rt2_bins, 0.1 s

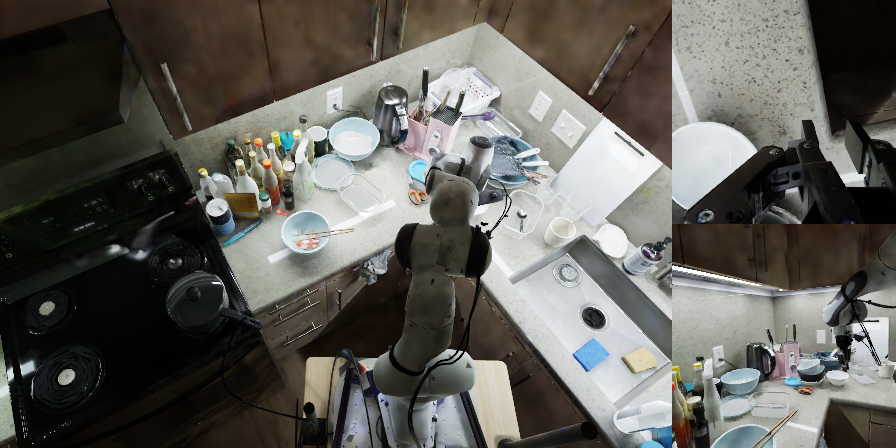R 609 -220 155, -8 -3 -100, -28 96 -1, 28. Camera -256 219 1456, 53 0 -85, 1 -100 0

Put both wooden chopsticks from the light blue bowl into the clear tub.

0 127 139 128 131 127 138 176
